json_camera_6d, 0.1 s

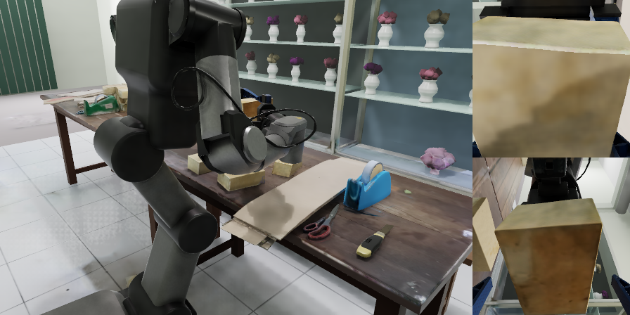R 75 -148 1178, -30 -34 89, 0 -93 -35, 101. L 75 -174 1241, 68 26 -68, 0 93 36, 79. Camera 514, 0 -93 -36
{"right": {"position": [0.075, -0.148, 1.178], "rotation": [-0.953, 0.111, -0.282, -0.003, -0.935, -0.355], "gripper": 0.101}, "left": {"position": [0.075, -0.174, 1.241], "rotation": [-0.729, 0.245, -0.639, 0.001, 0.934, 0.356], "gripper": 0.079}}

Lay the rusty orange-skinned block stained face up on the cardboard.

{"right": {"position": [0.068, -0.156, 1.197], "rotation": [-0.952, 0.112, -0.284, -0.004, -0.935, -0.355], "gripper": 0.101}, "left": {"position": [0.075, -0.174, 1.241], "rotation": [-0.730, 0.245, -0.638, 0.001, 0.934, 0.357], "gripper": 0.074}}
